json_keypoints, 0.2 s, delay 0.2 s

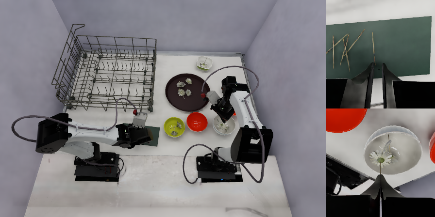R 198 -329 125, 3 2 -100, 74 -67 1, 1. L 126 95 39, 62 -11 -78, -17 -99 1, 13. Camera -199 -21 976, 47 0 -88, 4 -100 2
{"right": {"points": [195.1, -331.7, 245.0, 190.5, -322.6, 125.0, 205.8, -336.4, 125.1]}, "left": {"points": [52.6, 108.1, 132.8, 123.7, 78.8, 39.2, 129.2, 110.9, 39.0]}}

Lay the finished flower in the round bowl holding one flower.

{"right": {"points": [194.5, -333.1, 225.5, 190.5, -324.0, 105.4, 205.4, -337.4, 105.6]}, "left": {"points": [54.2, 104.8, 133.6, 130.6, 80.6, 42.8, 134.3, 113.3, 43.2]}}
